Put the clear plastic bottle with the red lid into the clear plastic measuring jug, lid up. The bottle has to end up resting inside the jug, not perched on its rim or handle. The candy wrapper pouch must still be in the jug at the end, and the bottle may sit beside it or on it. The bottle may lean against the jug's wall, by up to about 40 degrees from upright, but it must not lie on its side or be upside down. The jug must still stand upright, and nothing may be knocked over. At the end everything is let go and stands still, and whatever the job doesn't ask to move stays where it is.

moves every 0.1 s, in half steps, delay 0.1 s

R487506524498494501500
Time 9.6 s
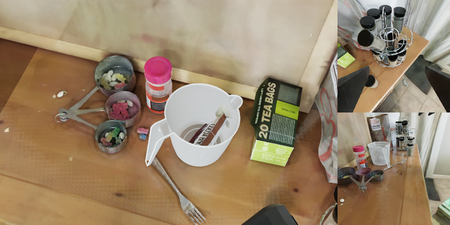C559 R550627271568567529541498409087

R473510546498488501500
R454520576497478503500
R445524596497472503500
R437524606497470503500
R436528609497470503500
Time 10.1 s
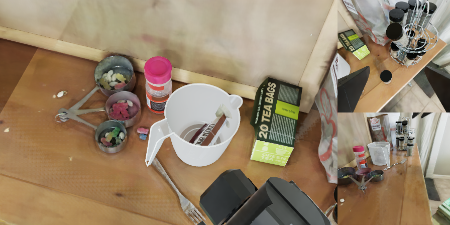C559 R540631288561569538556497417086

R434528610497470503500
R435530612495470504500
R435526612495468504500
R435524612497468503500
R436526609497470503500
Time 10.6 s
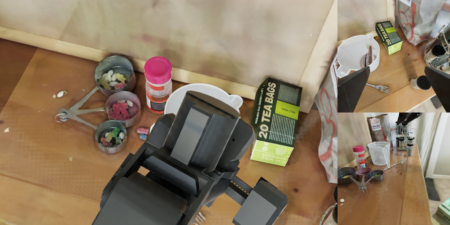C559 R525638313548573549574496433086

R434526610497470503500
R435524612497468503500
R435524612497468503500
R442522598497472503500
R451520584499476503500
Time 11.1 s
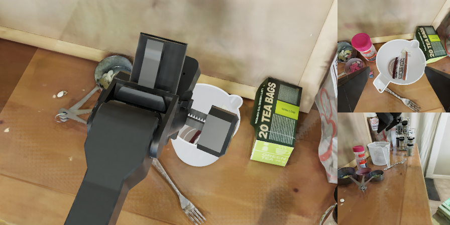C559 R507647343529576557590498456086

R462512561499482503500
R474508548499486503500
R487502524500494500500
R494498507
hold
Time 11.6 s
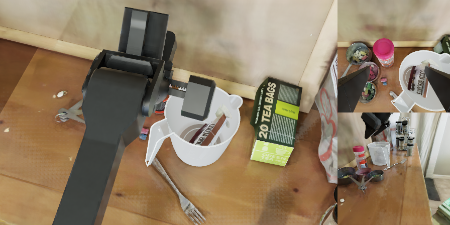C559 R500650356521578559595499468086

hold
hold
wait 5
R499508516503484501500
R496518530507468501500
R495524537509460500500
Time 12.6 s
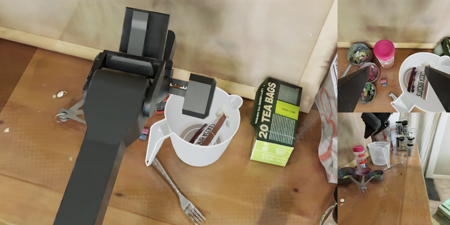C559 R500651357517577562596500473086

R495526537506460499500
R494526536506460499500
R494526534507458501500
R494528534507464501500
R491530537507468501500
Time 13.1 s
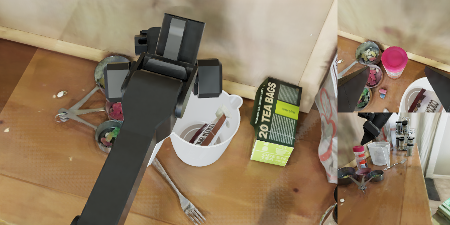C559 R499657366493572569600503508086

R491532537504482500500
R492530535502494499500
R495522527
R497520521
R499510512500500500460
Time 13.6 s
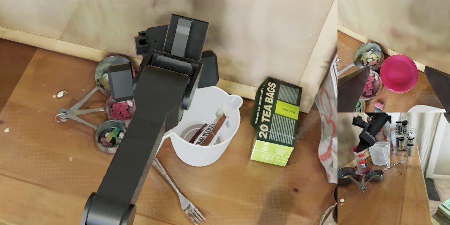C559 R496665374485570569598503519086

R500502504500500500460
R498500501500500500471
R500500500500500500492
R501502502500500500495
R500502500500500500495
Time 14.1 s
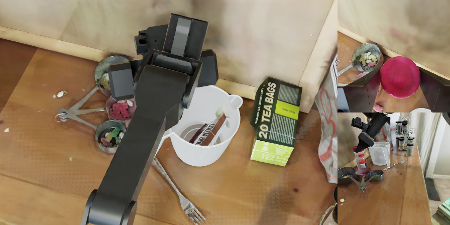C559 R497665375485570570598502519049

R500500500500500500495
R500502500500500500505
R502480499
R500460496503502501500
R501422488512508501500
R503400483519512502500
R503386479523514502500
R504380476523516502500
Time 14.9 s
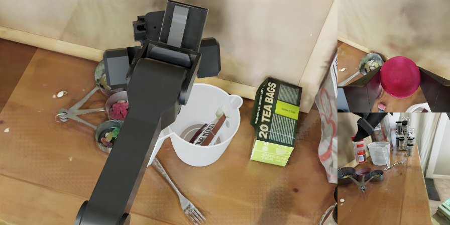C559 R497653373488566574599503514049

R516396464516520501500
R526412452510524502500
R536448450498532501500
R542474452492538502500
R544494453487540501500
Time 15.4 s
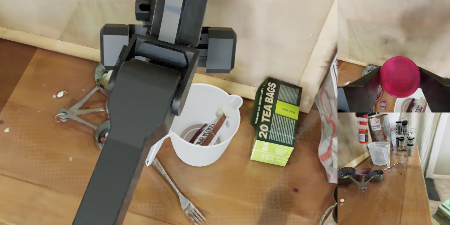C559 R503630364506558581600502492049

R543502454487540501500
R536502459491534500500
R531504466492528502500
R518500481496514502500
R506496493
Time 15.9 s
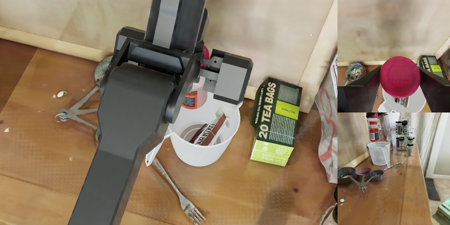C559 R512630354526565571594500465049

hold
hold
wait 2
R500524500497500499500
R501548502
R501574506494500501500
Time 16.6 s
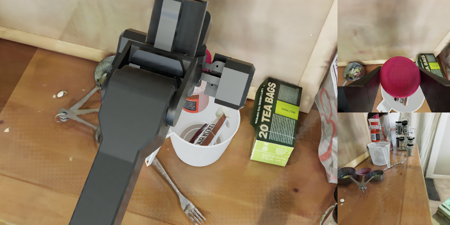C559 R513633353528566570593500463049

R501582506493500503500
R501580506495500503500
R503576505495500503500
R502556504
R498540501
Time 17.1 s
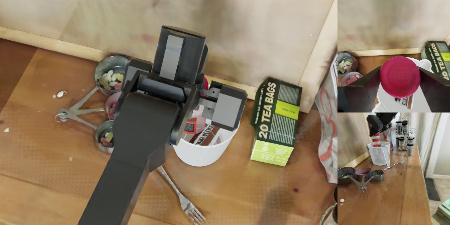C559 R513652354527570566593500463049

R500528500
R500522500
R500512500
hold
hold
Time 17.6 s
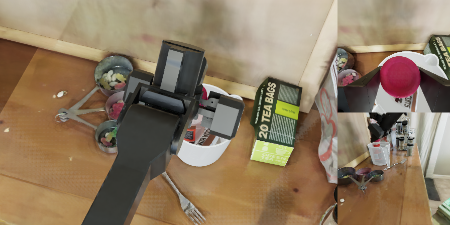C559 R513658354527570566593500463049

hold
R497498499500500500538
R499500498498500501538
R500498500500500500526
R500500500
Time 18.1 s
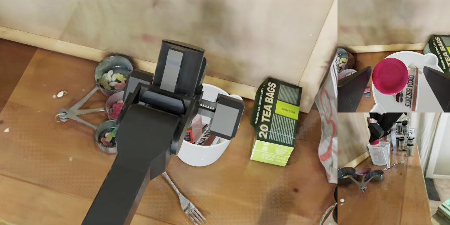C559 R513657354527570566593500463085

R493486485
R488468470
R480440447
R474424430
R476426434
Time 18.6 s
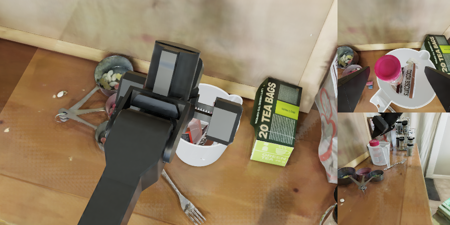C559 R511651349526570566593500463086

R480440443
R488468470
R496488491
hold
hold
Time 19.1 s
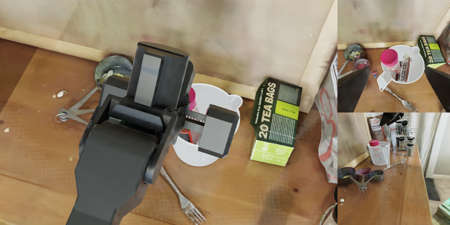C559 R507639338527570566593500463086

hold
hold
hold
hold
hold
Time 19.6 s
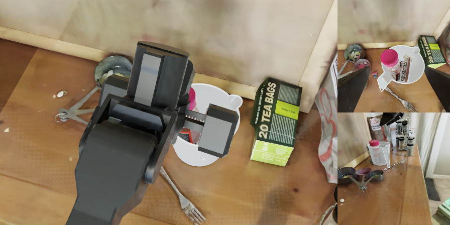C559 R507639338527570566593500463086

hold
hold
hold
hold
hold
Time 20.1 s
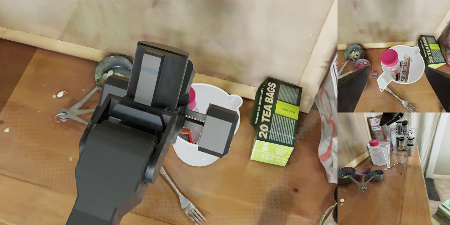C559 R507639338527570566593500463086

done
